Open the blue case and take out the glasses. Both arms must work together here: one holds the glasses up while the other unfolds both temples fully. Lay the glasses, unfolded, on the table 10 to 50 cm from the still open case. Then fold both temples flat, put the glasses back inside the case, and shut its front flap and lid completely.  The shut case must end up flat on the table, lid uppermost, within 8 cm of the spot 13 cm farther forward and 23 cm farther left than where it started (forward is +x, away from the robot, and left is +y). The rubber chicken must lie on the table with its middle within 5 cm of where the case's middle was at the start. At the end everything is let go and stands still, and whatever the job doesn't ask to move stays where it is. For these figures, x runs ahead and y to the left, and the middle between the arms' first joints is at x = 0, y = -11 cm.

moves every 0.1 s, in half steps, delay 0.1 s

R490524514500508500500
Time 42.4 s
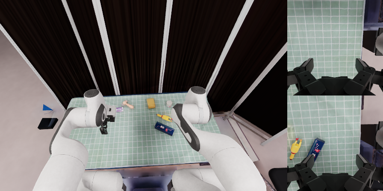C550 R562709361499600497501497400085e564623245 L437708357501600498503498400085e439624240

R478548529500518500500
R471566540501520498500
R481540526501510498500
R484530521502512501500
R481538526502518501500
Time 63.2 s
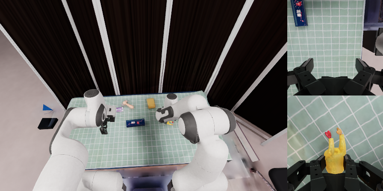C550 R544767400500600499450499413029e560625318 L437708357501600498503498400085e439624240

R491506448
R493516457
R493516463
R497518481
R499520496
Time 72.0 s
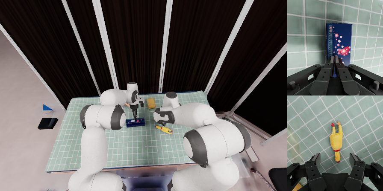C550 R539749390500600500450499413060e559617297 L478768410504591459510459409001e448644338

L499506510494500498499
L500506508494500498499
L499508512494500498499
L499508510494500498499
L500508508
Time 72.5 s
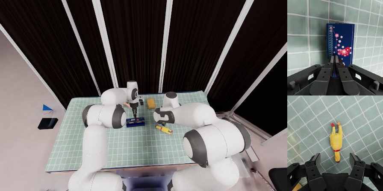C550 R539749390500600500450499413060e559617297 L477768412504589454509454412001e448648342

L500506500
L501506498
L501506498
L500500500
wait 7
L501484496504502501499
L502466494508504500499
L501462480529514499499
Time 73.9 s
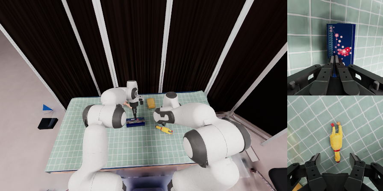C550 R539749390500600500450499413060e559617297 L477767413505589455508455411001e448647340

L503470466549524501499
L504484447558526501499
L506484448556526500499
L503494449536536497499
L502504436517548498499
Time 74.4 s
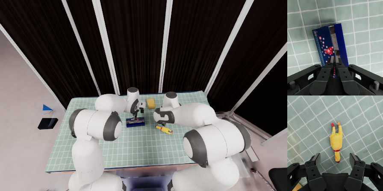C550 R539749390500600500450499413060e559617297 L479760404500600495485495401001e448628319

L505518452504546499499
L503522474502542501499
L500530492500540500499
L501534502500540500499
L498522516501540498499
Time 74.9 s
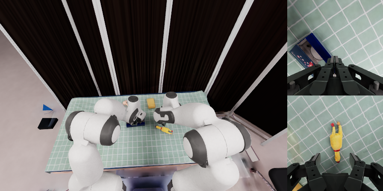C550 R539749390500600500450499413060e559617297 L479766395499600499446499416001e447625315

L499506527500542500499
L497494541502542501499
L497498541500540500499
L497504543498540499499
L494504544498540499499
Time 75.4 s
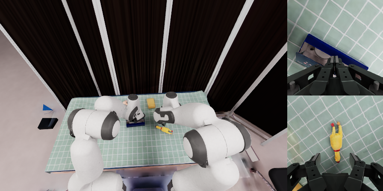C550 R539749390500600500450499413060e559617297 L478768403500600500417500444001e446629321

L499502543500538500499
L499504541500536500499
L497508541500530500499
L497510543500528500499
L497510543500528500499
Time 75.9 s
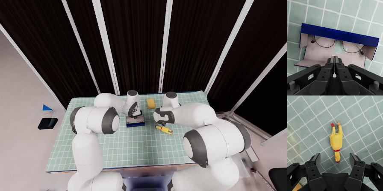C550 R539749390500600500450499413060e559617297 L477770414500600500403500474001e444634329

L497510541500526500499
L497510543500516500499
L497512541500506500499
L502506523
L502500507
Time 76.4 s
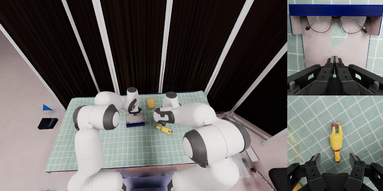C550 R539749390499600500450499413060e559617297 L476773424500600500401500489001e442640335

L501496498
hold
hold
hold
hold
L509504488500500494516
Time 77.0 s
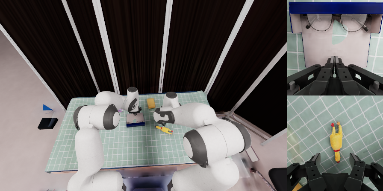C550 R539749390499600500450499413060e559617297 L476773424500600500401500490001e442640336

L520508478501502488516
L524510471502502484531
L522508473502502486522
L521506475502502486532
L523506475502502484523
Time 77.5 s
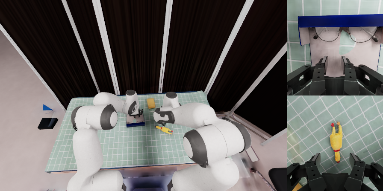C550 R539749390499600500450499413060e559617297 L481775418509600501401509491033e440639335

L516506471501500488520
L510506470500500492511
L508500471
L505498474
L499498479
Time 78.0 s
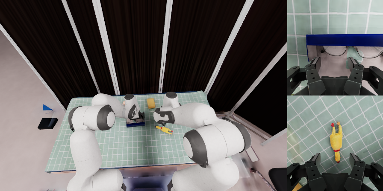C550 R539749390499600500450499413060e559617297 L485776411517599501402517492057e438638333

L498500483
L500502485
L497500487
L498498493
L493498496
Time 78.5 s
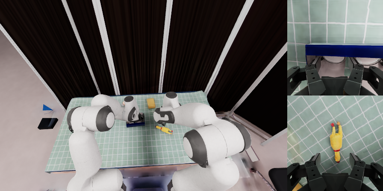C550 R539749390499600500450499413060e559617297 L484777407517599501402517492057e438636331

L488500499
L490500499
L496498499
hold
hold
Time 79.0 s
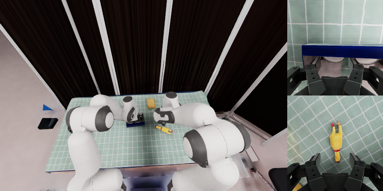C550 R539749390499600500450499413060e559617297 L483777406517599501402517492057e437635331

hold
hold
L503500497501500504500
L506500491500500508500
L508500494500500508500
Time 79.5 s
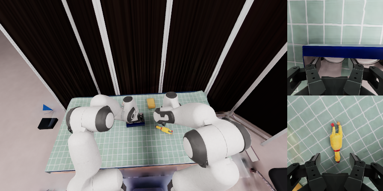C550 R539749390499600500450499413060e559617297 L483776406515599501402516492057e438635330

L503504497499500512500
L494510500500500516500
L500506500499500512460
L504502501499500504460
L495502505500500500460
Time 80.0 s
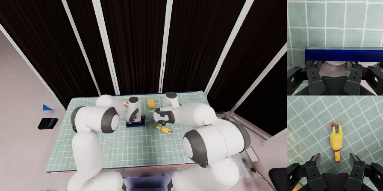C550 R539749390499600500450499413060e559617297 L484777404506600501401506492051e443635330

L495502503500500500460
L502502501500500500460
L502502501500500500460
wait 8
L499500510
L497498520
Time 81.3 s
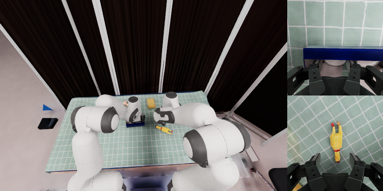C550 R539749390499600500450499413060e559617297 L484777405506600501401506492048e443635330

L495498536
L494500540
L495500526
L497500520
L495498519
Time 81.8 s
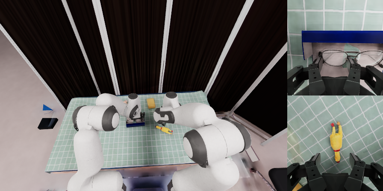C550 R539749390499600500450499413060e559617297 L483777412506600501401507492048e442638334

L495500526
L495500519
L497500512
L497500510
L497500512
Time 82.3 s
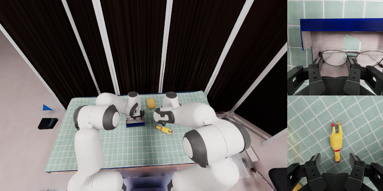C550 R539749390499600500450499413060e559617297 L483777417506600501401507492048e442640336

L496500515
L494502513
L496502507500500500514
L498502501500500500513
L498502501500500500513
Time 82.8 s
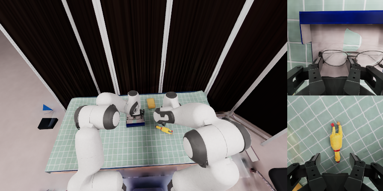C550 R539749390499600500450499413060e559617297 L482777420506600501401507492051e442641337

L498498499500500500506
L498494499
L499496498
L499498496
hold
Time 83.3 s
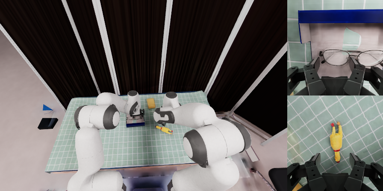C550 R539749390499600500450499413060e559617297 L482778420506600501401506492061e442641337

hold
hold
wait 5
R475502516496492501500 L499488502
R449506530494482500500 L499474504
R454506525494486500500 L499476502
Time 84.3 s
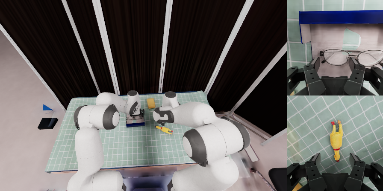C550 R536749392499600498454498411060e559618299 L482776420507600501401507492061e442641336

R461504521494488500495 L500460500
R463502521493484502495 L498446499
R458502526493488502500 L496446501
R456506526491488502500 L478452488498500501495
R456504524492484500500 L467464477498500501495
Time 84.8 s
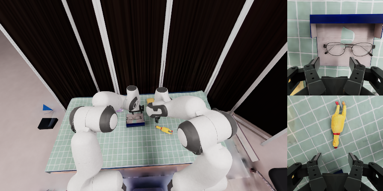C550 R524751398498600493467492406054e556621310 L481764420506600501401506492060e441635330

R456500524494486500500 L465466476
R459502522494488500494 L464464474501502502493
R466504520494486500494 L461472467499502502493
R458504524494486500500 L452470464
R454504525494486500500 L447466465500500500493
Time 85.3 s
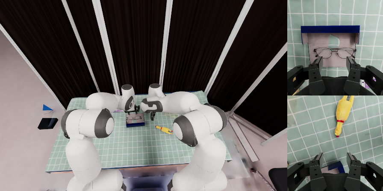C550 R513752404499599487480487403048e553626319 L470755414504600500400504492048e439627320

R458502526493484502500 L451466466499500502493
R458500524493484502500 L453468465
R458502524492486500495 L453468467499500502493
R456504524492486500495 L451468466499502502493
R456504526494486500500 L451468466
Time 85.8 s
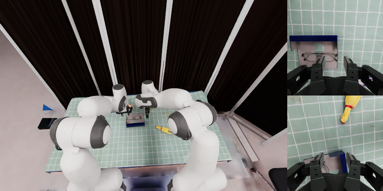C550 R502754410500598481494481402045e550633329 L457746405502600500400502493036e439621306

R456506524493486502500 L451466466500500500493
R455506521494484500500 L451466466499500502493
R453508521494484500500 L453468465
R452512518496492501500 L453468467499500502493
R450514518 L451468466500500500493
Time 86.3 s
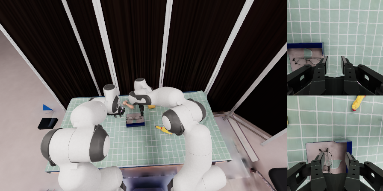C550 R490756416502597476507476403043e544642338 L444737396500600500400500493026e441617293

R452514516498498499500 L451468466499500502500
R444520514 L474480481
R443522512 L495494495
R449522511 L505504503
R475510508 L503504505
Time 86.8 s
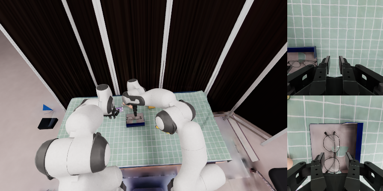C550 R475763419502597475509475404043e537653343 L436732391499600499400499493020e442616285

R481504507 L501500504
R480506505
R472510503
R479510503
R486504505
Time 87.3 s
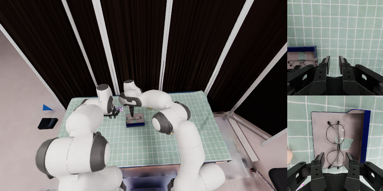C550 R469766420502597475509475404043e534659346 L436732391499600500400499493020e442616286

R490502506
R487502503
R487504503
R487502503
R493502502
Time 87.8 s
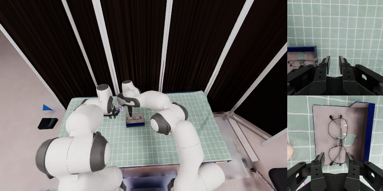C550 R466767421502597475509475404043e532662346 L436732391499600500400499493020e442616286

hold
hold
R500496500
R500496500
hold
hold
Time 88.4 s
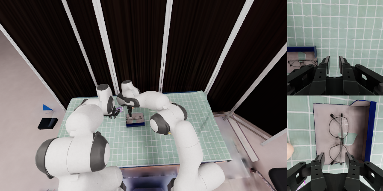C550 R465768421503597475509475404043e531663347 L436732391499600500400499493020e442616286

hold
R519508491
R534514482
R533514486
R520514489
R511516490
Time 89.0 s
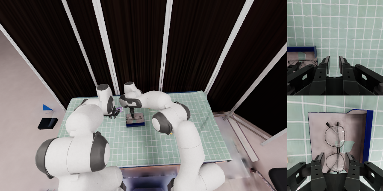C550 R471770419503597475508475404043e534659346 L436732391499600500400499493020e442616286

R511518489
R509516496
R503512497
R499514498
R499518498
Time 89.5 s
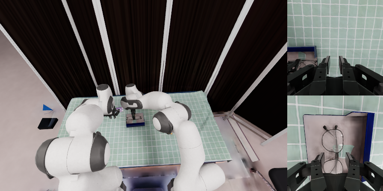C550 R472773417503597475508475404043e535658346 L436732391499600500400499493020e442616286

R501518498
R501516498
R500508500
R499504502502502501460
R501502502502502501460
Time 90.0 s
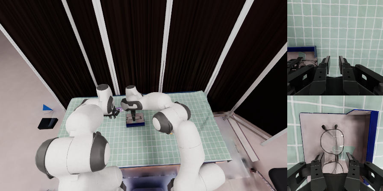C550 R472777416502597475508475404041e534659346 L436732391499600500400499493020e442616286

R502502501500500500460
R501500498500500500470
R500500500500500500478
R500500500500500500479
R500500500500500500479
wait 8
R499478504 L512492503501502496500
R500454506 L521486508500504494500
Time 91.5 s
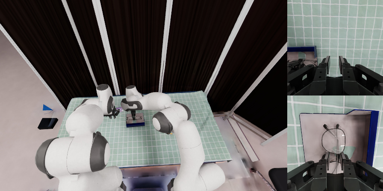C550 R472776416502597475508475403021e535658346 L436732392500600500400500493020e442616286

R504442501497506503490 L529480508500506492500
R506450493495510505490 L527480507498506493500
R513466483486528513490 L525482507500504492500
R514470477481544518490 L525482507498504491500
R521468475480546522490 L525482507498504491500
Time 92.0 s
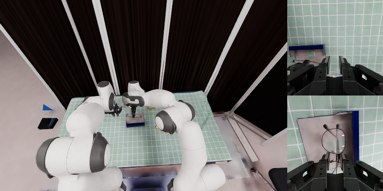C550 R473764415492595470494469405021e539652343 L443728394505600500400505498020e442616286

R518468472482546522490 L527480507498504493500
R511470466482546522490 L527480507500506492500
R515470469482546522490 L528482505500506492500
R516468471480546522490 L525482507500504492500
R516468471482546522490 L527482507498504493500
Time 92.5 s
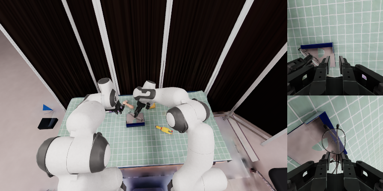C550 R478755409458583464463448423021e551642339 L450723396512599499401512502020e442616286

R514470471482546522490 L527482507498504491500
R515470469482546520490 L527482507498506491500
R514468471482546520490 L525482507500506492500
R514466473482546522490 L527480507498504493500
R514466471482546522490 L529484508498504491500
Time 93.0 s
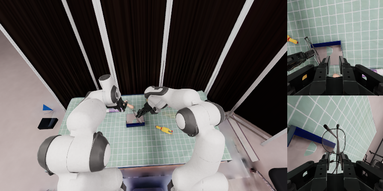C550 R483747402429567476447428456021e560632329 L456719398518598498402518506020e442616287

R517468474482546522490 L531484506498504491500
R515468473482546520490 L533488507500504492500
R514468471482546520490 L538488506500506494500
R514468471482546520490 L544494506500504494500
R514466471482546522490 L548498505500504494500
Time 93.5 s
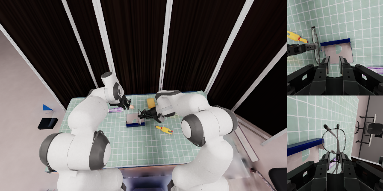C550 R488739396413549502451413494021e562623316 L465715400523597497403524510020e443616289

R507480483491526512490 L563508504
R500494492 L573518505
R495498505 L584526504
L584528504
L547514504
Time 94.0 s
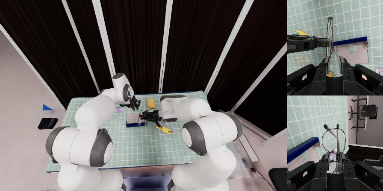C550 R490735393411543514457410507021e560620308 L483720401526597496404526511020e444617293

L512502503
L487494501
L497496497
L505498497
hold
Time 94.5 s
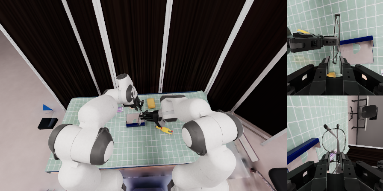C550 R490736393411543513457410507021e560620308 L487721402525597496404526511020e444617295

hold
hold
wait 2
L506516500498502499500
L511532499496504499500
L510530501
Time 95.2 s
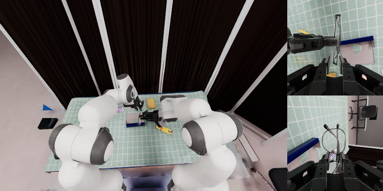C550 R490736393411543513457410507021e560620308 L487722401526597495404526512020e444618296

L508522502
L506514500498502499500
L507516498
L506518502
L503514503
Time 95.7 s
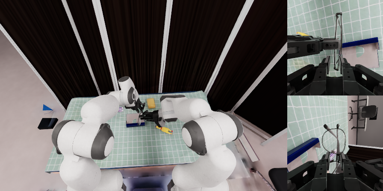C550 R490736393411543513457410507021e560620308 L489728401526596493405527513020e444619300

L504512499
L504514499
L504516499
L504516501
L504510501499500502480
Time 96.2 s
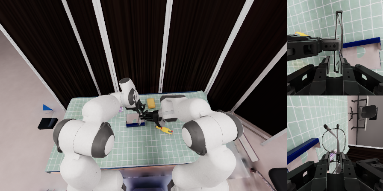C550 R490736393411543513457410507021e560620308 L490731401527596493405527513020e444619302

L502502501499500502480
L502500501499500502484
L500500500500500500493
hold
hold
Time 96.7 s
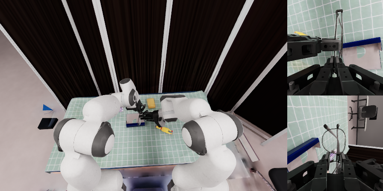C550 R490736393411543513457410507021e560620308 L490732401526596493404527513003e444619302

hold
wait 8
R498500499502500501514
hold
hold
R502504501498500499492
